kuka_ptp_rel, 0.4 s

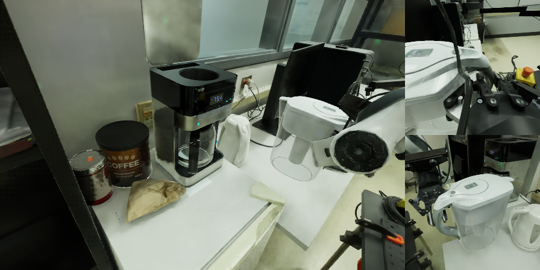R joints -3 -3 17 -154 -60 100 -21, 320 -145 339, -14 -91 -38, -98 18 -7, 28. Camera 436 523 645, 46 -70 -55, -81 -59 8

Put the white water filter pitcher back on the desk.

PTP_REL {A1 -2.85, A2 6.87, A3 -3.24, A4 1.52, A5 -3.37, A6 1.77, A7 5.19}
GRIP(0.4)
